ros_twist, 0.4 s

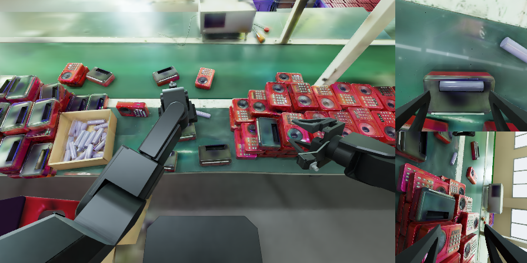R 453 -237 198, 72 48 -50, 52 10 85, 57. L 573 92 63, 20 3 -98, 18 -98 1, 77. Base. Camera 218 24 605, 50 0 -86, 0 -100 0

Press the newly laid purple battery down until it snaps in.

right_twist: {linear: {x: 0.000, y: 0.000, z: 0.000}, angular: {x: 0.00, y: 0.00, z: 0.00}}
right_gripper: {position: 0.058}
left_twist: {linear: {x: -0.002, y: 0.000, z: -0.004}, angular: {x: 0.00, y: 0.01, z: 0.00}}
left_gripper: {position: 0.075}
cmd_vel: {linear: {x: 0.000, y: 0.000}, angular: {z: 0.000}}
